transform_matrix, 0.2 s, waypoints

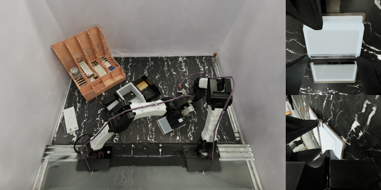R 240 -208 28, -29 79 -55, 24 -50 -83, 0. L 189 -159 33, 16 -37 -92, -92 -38 0, 92. Camera -182 10 962, 51 1 -86, 0 -100 -2
right matrix: 0.928 0.237 -0.287 0.240 0.370 -0.497 0.785 -0.208 0.043 -0.835 -0.549 0.028; gripper: 0.000
left matrix: 0.351 -0.923 0.155 0.189 -0.847 -0.384 -0.368 -0.159 0.400 -0.002 -0.917 0.033; gripper: 0.092

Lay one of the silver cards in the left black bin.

right matrix: 0.921 0.241 -0.305 0.239 0.386 -0.480 0.788 -0.205 0.043 -0.844 -0.535 0.034
left matrix: 0.353 -0.924 0.148 0.186 -0.851 -0.383 -0.360 -0.156 0.389 0.001 -0.921 0.037
